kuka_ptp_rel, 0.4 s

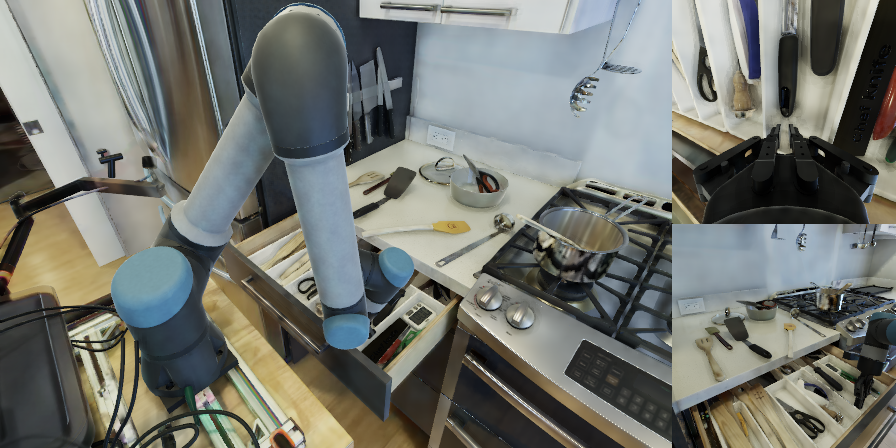R joints -223 -53 136 -150 -79 -50, 341 -70 -116, -16 40 -90, 5 -91 -41, 14. Camera -68 -505 632, 55 60 -58, 72 -69 -3

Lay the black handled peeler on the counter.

PTP_REL {A1 0.36, A2 1.61, A3 -0.65, A4 -0.98, A5 0.14, A6 0.33}
